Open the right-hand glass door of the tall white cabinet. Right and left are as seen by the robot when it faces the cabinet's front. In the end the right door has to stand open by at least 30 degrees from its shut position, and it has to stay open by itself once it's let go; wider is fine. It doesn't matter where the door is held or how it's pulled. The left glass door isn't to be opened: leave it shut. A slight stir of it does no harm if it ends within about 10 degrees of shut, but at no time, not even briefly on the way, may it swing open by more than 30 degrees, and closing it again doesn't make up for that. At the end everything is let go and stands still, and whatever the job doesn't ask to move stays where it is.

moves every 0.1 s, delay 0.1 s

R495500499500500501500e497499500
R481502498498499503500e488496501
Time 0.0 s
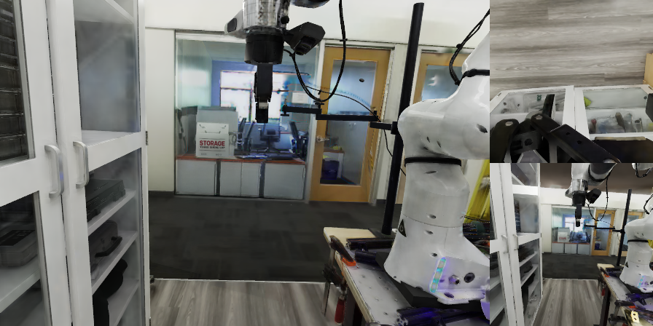C511 R509510390502600501497501400089e626426384

R460504496496497507500e474493502
R436507494494495511500e457490503
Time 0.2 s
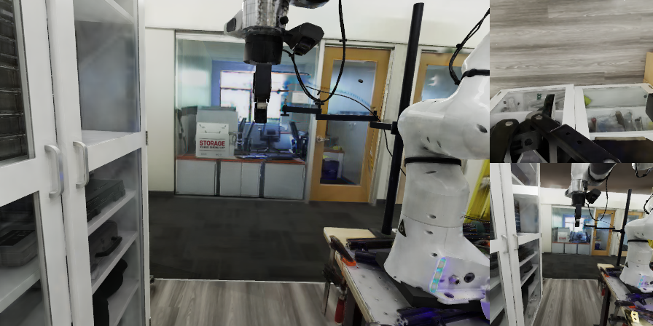C511 R507510390500600501498501400089e625426384

R415511494493494514500e440488504
R398516498492494517500e425489505
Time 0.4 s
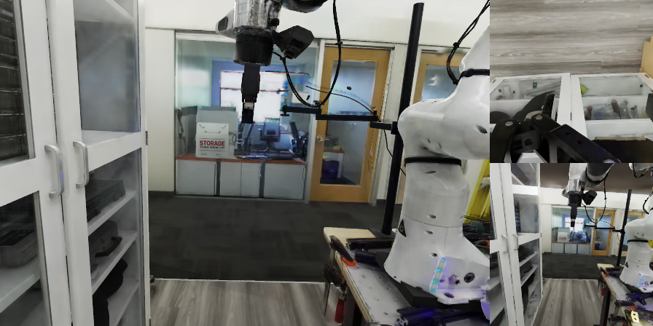C511 R498511388494600499500499400089e621425385

R387520504493494518500e414493507
R382525512495496519500e407498507
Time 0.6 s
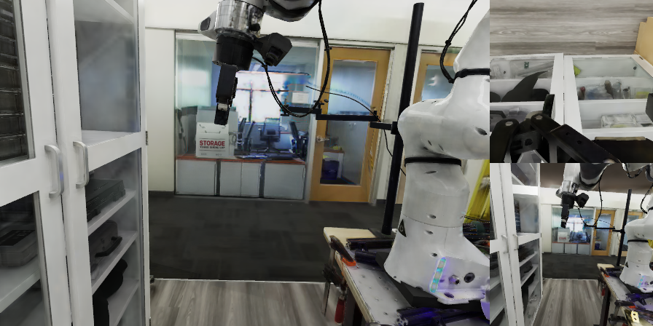C511 R484513387484599495503495400089e612423385

R382529520497497520500e404505508
R387533526499498520500e406512508
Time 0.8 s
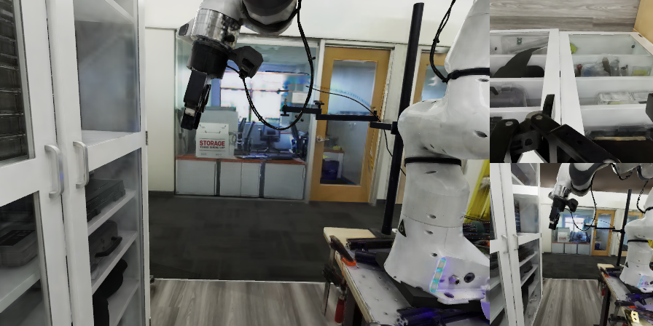C511 R468516389474596492505493400089e600422386

R396534531501499519500e412518507
R409533533503500518500e421522507
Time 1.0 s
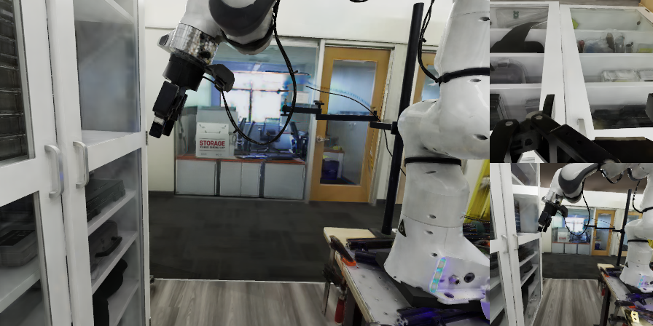C511 R452521392464593491507493400089e587424387

R423530532505501516500e432523506
R440524528505501513500e447521505
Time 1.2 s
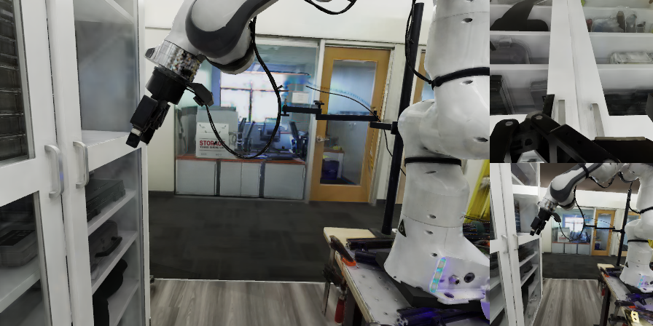C511 R440527397456589493506496400089e576427388

R458515520504501509500e463516503
R474506512502500505500e479510502
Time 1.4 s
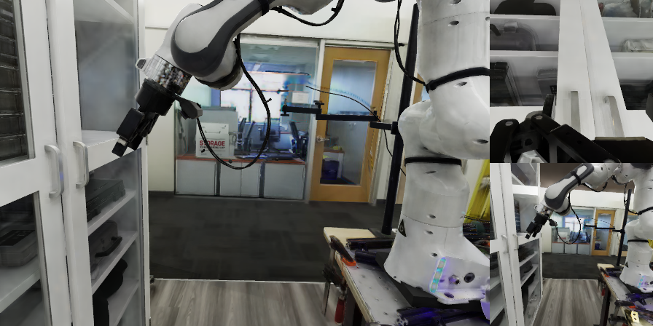C511 R432531401451587496506499400089e568430388

R485498507501500503500
R491495505
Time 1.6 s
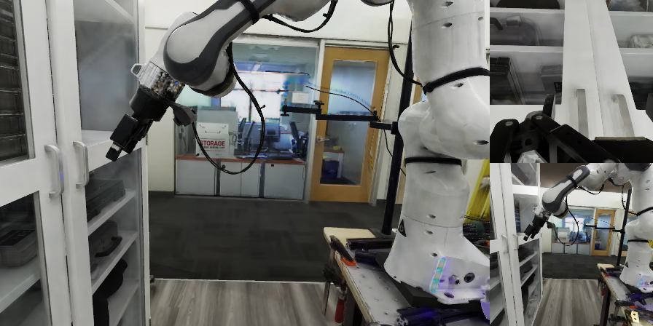C511 R428533402449586497505500400089e565431389

R494494504
R496496504
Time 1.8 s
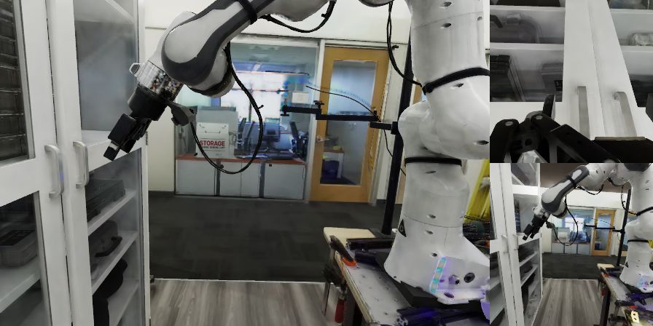C511 R427533402449586497505500400089e564431389

R497497503
R497498503
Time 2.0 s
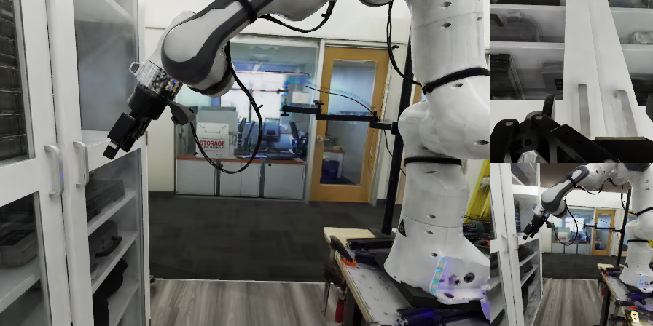C511 R427532403448586497505500400089e564431389

R498499502
hold
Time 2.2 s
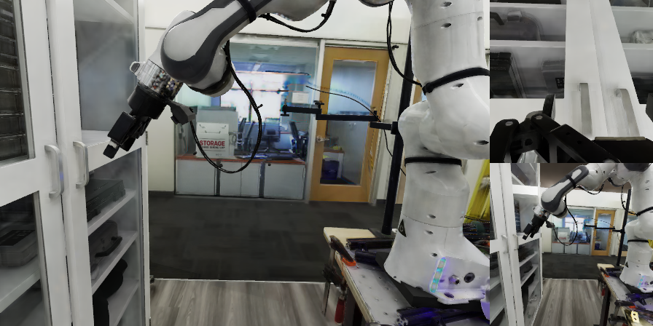C511 R427532403448585497505500400089e564431389

hold
hold
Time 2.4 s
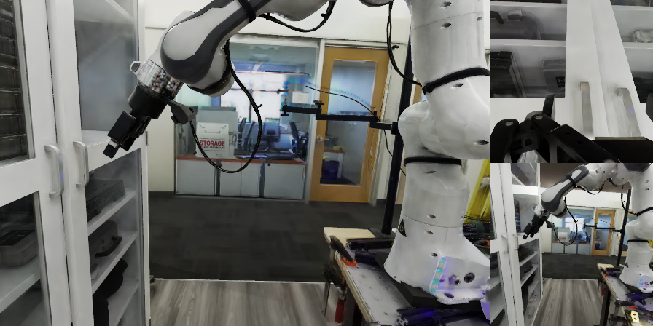C511 R427532404448585497505500400089e564431389

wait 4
R488505499
R475510500
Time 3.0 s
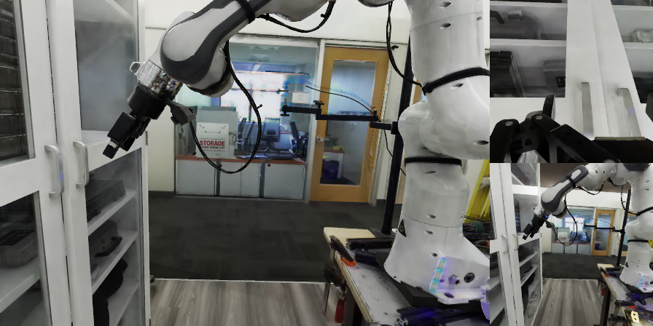C511 R426532404447585497505500400089e564432389

R463515501500500500490
R456519502500500500490
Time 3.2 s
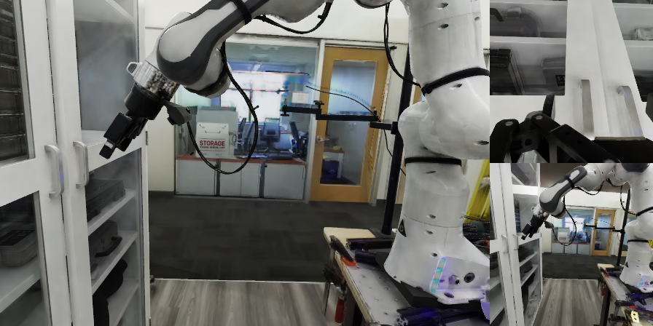C511 R423533403447585497506500400088e561433389

R460518502500500500485
R467514502499500499494
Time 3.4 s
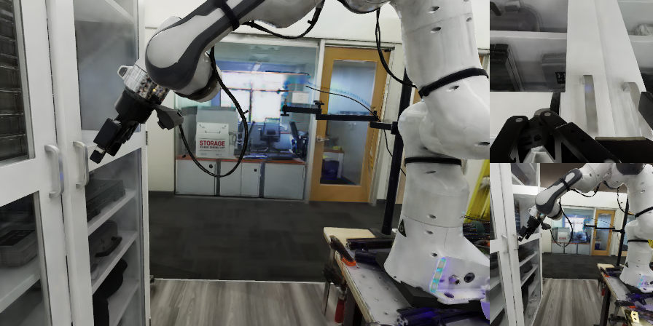C511 R418535404447585497506501400078e556436389

R478509501499500499488
R486504500499500499494
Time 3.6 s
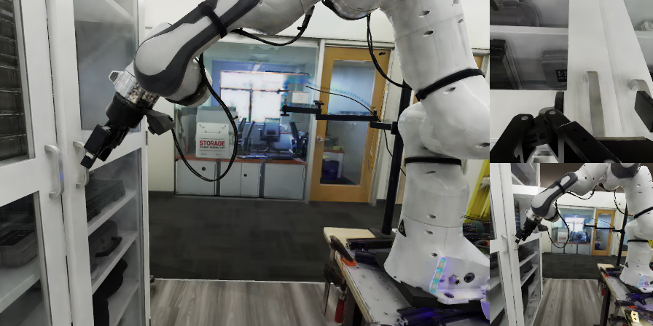C511 R413538404446584498506501400072e552439389

R493501500499500499489
R498500499499500498495
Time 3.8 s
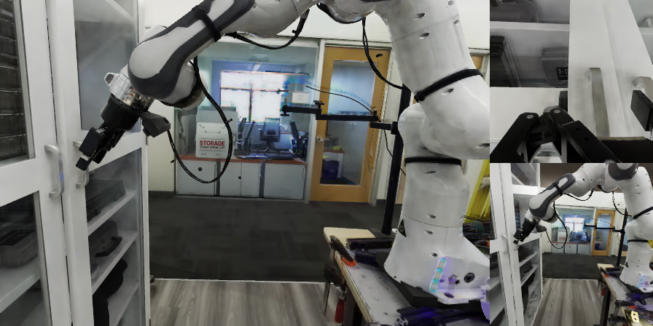C511 R411539404446584498506501400066e550441390

R500499499499500498490
R501500499499500498494
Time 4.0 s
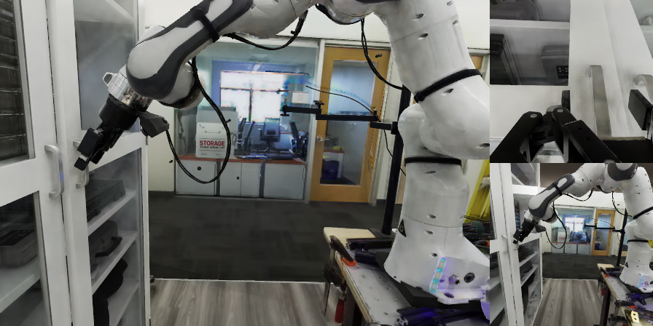C511 R410538404446584498506501400061e550441390

R502501499499500498490
R502501499499500498495
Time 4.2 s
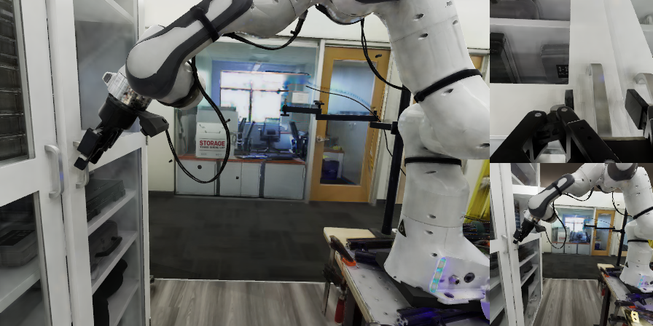C511 R410538404446584498506501400055e550441390

R502501500499500498490
R501500500499500498495
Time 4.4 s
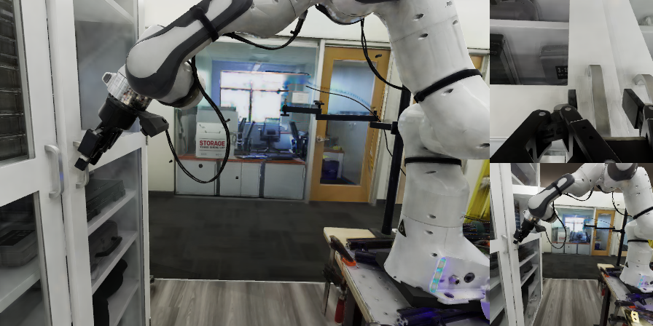C511 R410538404446584497506501400050e550441390

R500500501499501499460
R500500502500501500460
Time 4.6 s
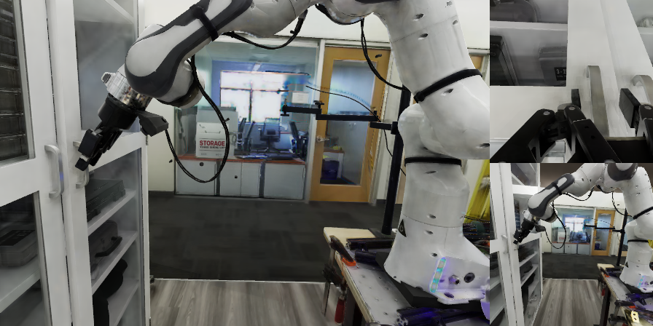C511 R410538404447585497507500400044e550441390

R500501502500501500460
R500501501500501500468
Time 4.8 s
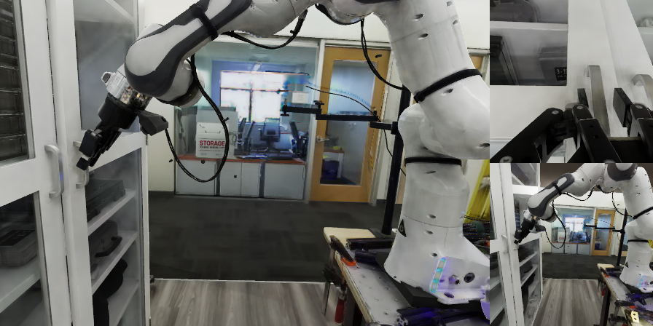C511 R410538404447585497506500400027e550441390

R500501501500500500478
R501500500500500500487
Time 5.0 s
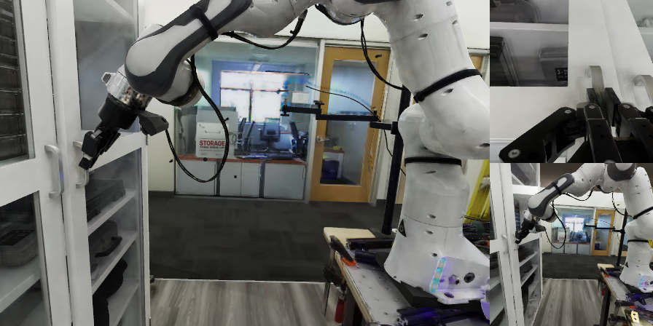C511 R410538404447585497506500400014e549441390

R511500501500498500486
R521500502500496500486
R541500506500493500490
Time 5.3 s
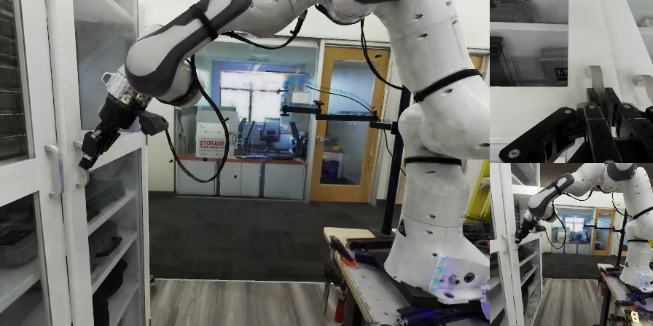C511 R410538404447585496506500400014e550441390

R560500509500490500490
R578500514501487500490
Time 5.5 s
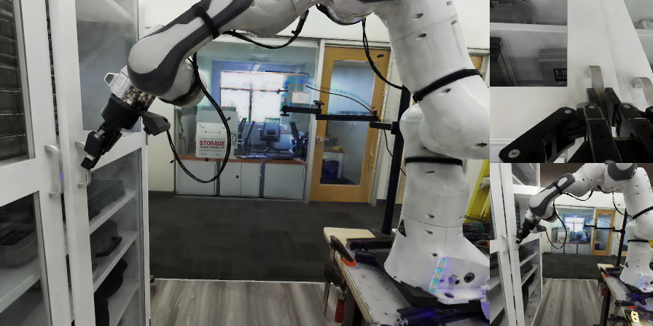C511 R412538404447585494509499400014e551440391

R591500519502486500490
R597500524503486500490
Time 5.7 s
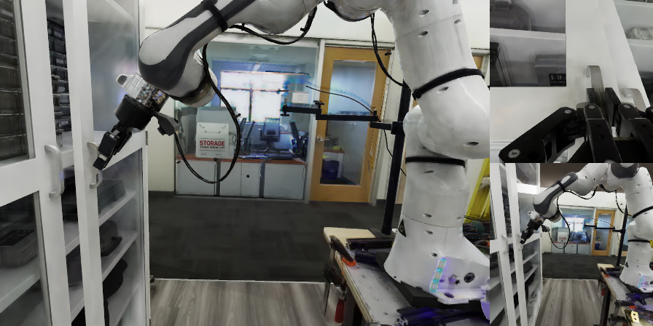C511 R420538405447584489515497401014e556436393

R598500528504486499490
R597500533504486499490
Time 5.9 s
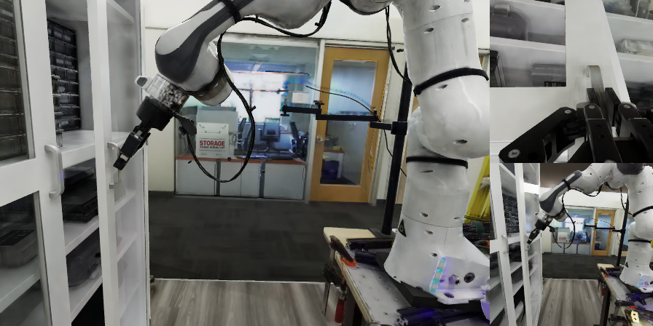C511 R431538407448584485523497403014e564432394

R595500536503487499490
R592500540503487500490
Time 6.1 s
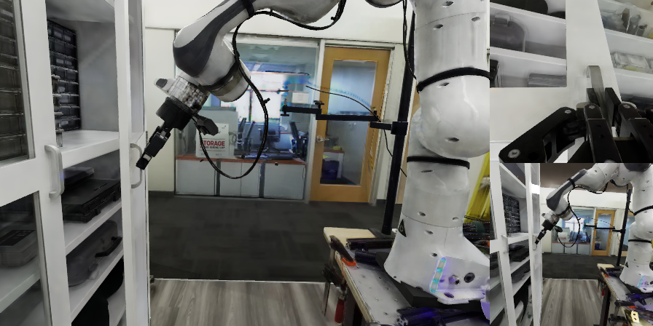C511 R442538411450585482530497405014e571429393

R589500543503488501490
R585500547503489501490
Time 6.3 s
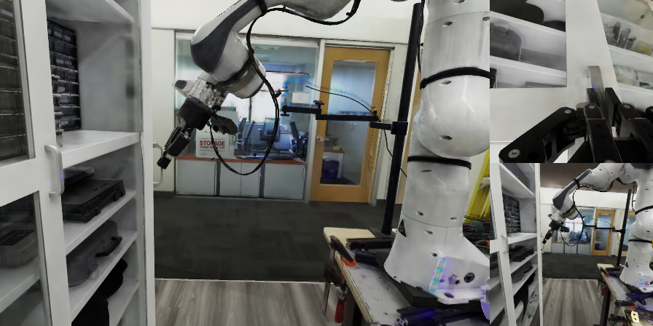C511 R454538415452585478538497407014e578426392

R582500549503489501490
R578500552503489502490
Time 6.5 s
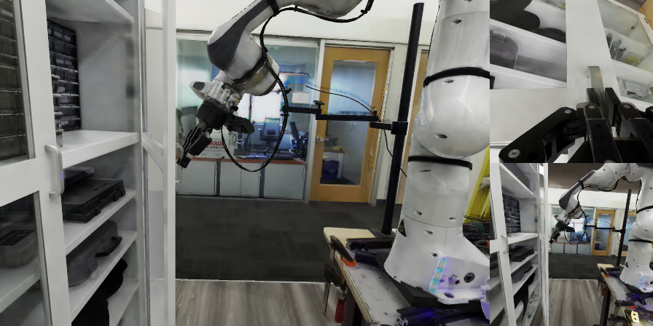C511 R465538420454585474545497411014e584424391

R574500555503490502490
R567500554503490502490
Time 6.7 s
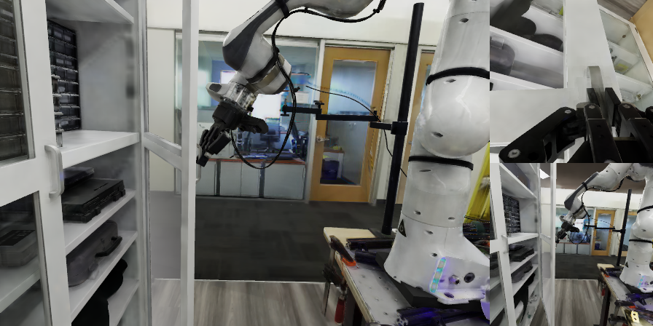C511 R475538427455585471550497414014e589423391

R561500554503490501490
R542500540504494501490
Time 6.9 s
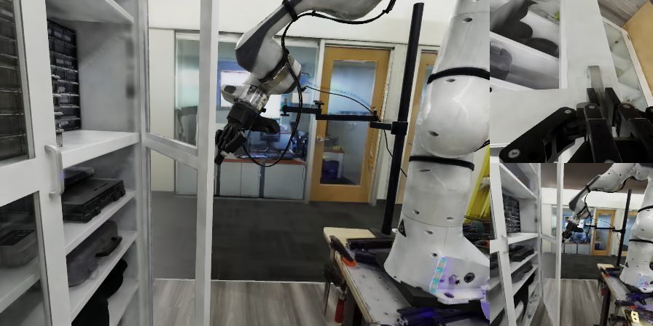C511 R484538434457584468556496417014e592423391

R524500526504497501490
R509500513504500502490
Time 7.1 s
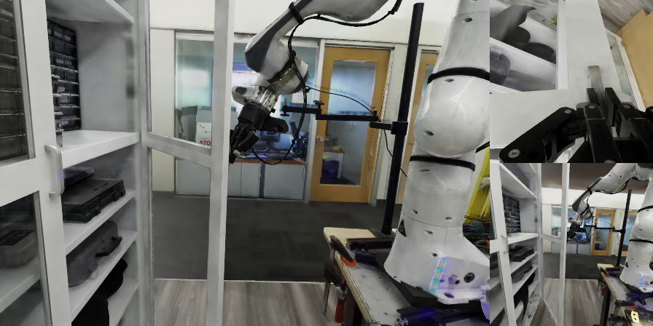C511 R491538440458584466559496419014e594423392

R500500505504500502490
R498500503503500501490
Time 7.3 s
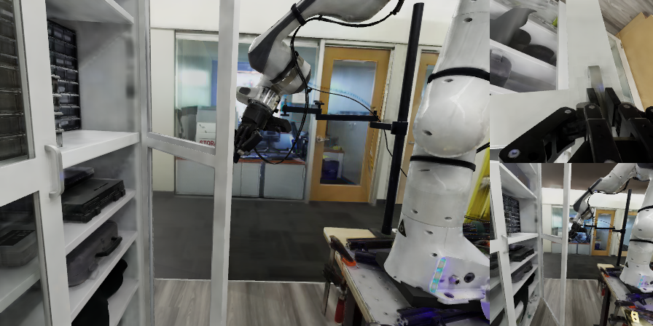C511 R493538441458584466559497419014e594423392

R498500503503500501490
R498500503503500501490
R498500503503501501490
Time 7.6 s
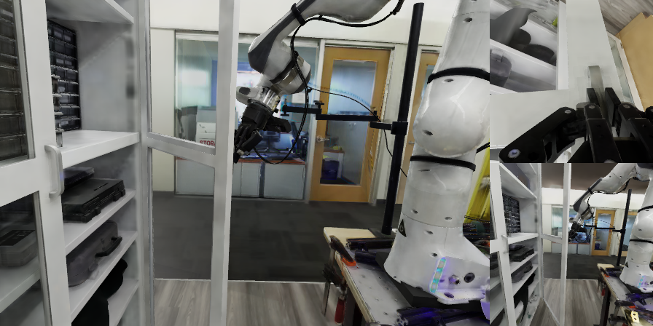C511 R493538441458584466559497419014e594423392

R499500504503501501540
R500500504503501501540
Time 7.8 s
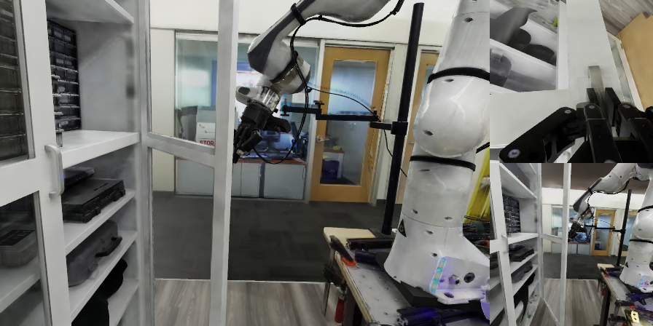C511 R493538441458584466559497420014e594423392

R501500505503501501540
R503500500501500501540
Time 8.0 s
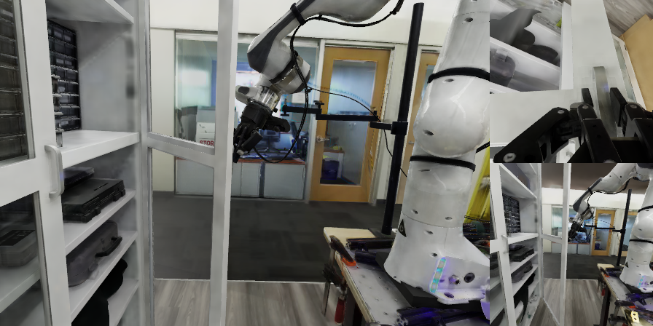C511 R492538442458585469559499419029e594423392

R509498499500499500538
R514496501499499500528
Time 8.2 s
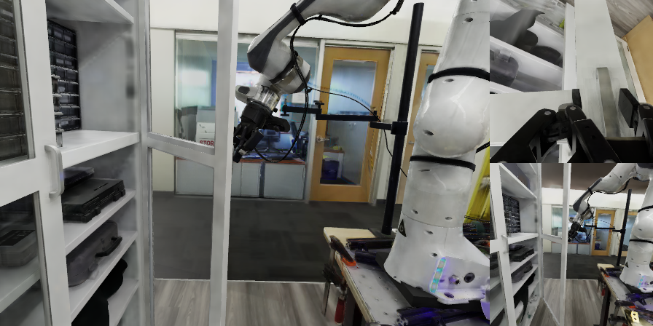C511 R492538443457585470558500419048e594423392

R524490506499499500519
R534486510499499500510
